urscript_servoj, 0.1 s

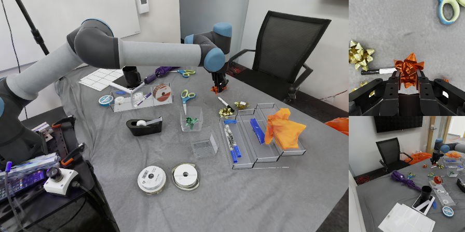R joints -202 -23 34 -103 -90 175, 875 -201 80, 5 -1 -100, 28 96 0, 22. Camera 273 -731 613, 39 63 -67, 82 -57 -6
servoj([-3.5189, -0.4061, 0.5894, -1.8034, -1.5627, 3.0481])
rq_move(189)

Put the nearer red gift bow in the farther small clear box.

servoj([-3.5637, -0.5231, 0.7749, -1.8600, -1.5633, 2.9071])
rq_move(255)
